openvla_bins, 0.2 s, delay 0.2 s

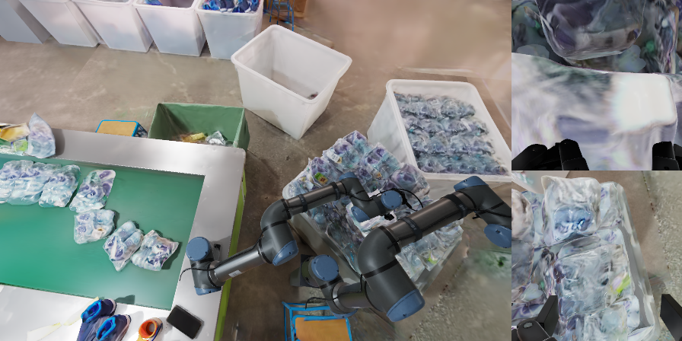R 915 228 943, 23 36 91, 46 78 -42, 88. L 644 206 1232, 30 29 91, 50 76 -41, 48. Camera 1428, 0 -48 -88

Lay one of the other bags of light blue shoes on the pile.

128 128 128 128 128 128 255 125 125 120 128 127 128 161
